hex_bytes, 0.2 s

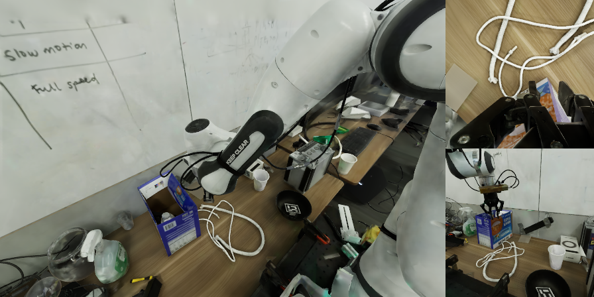R -64 577 454, 4 99 10, 0 10 -100, 26. Camera 836, -2 60 80, 100 3 0

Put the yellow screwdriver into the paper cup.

5D199E7757CD77F7C0B14
